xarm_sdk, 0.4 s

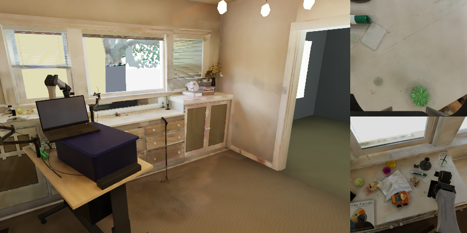R 218 -232 65, 20 -24 -95, -73 -69 2, 56. Camera -2247 705 617, 64 -72 -27, -75 -67 0
arm.set_servo_cartesian([217.6, -231.9, 65.3, 178.7, -18.5, -46.3])
arm.set_gripper_position(638)

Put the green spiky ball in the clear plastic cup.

arm.set_servo_cartesian([208.6, -253.6, 75.3, 179.6, -18.4, -50.3])
arm.set_gripper_position(647)
